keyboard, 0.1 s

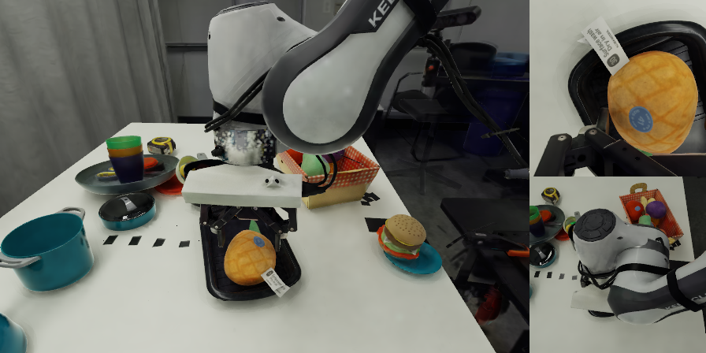R -24 340 379, 0 100 0, -99 0 11, 88. Camera 399, 0 48 88, 100 0 0

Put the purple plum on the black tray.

> d1 r3
